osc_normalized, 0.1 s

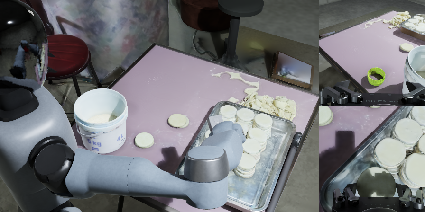R 519 -199 87, 19 40 -90, 91 -42 0, 72. L 302 441 248, 75 -33 -57, -40 -92 0, 103. Camera -224 -858 1243, 46 58 -67, 78 -63 0

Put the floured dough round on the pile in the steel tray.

[-0.015, 0.001, -0.121, -0.002, 0.007, 0.001, -0.38, 0.000, 0.000, 0.000, 0.000, 0.000, 0.000, -1.00]
